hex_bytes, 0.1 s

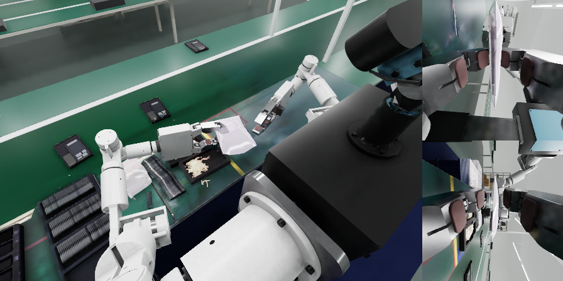R 195 668 634, -63 4 -78, -3 -100 -3, 51. L 62 665 604, 95 8 31, 8 -100 2, 17. Camera 832, -1 76 64, 100 1 0

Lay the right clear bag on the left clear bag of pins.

8008008008008008007AA800800800800800800D45
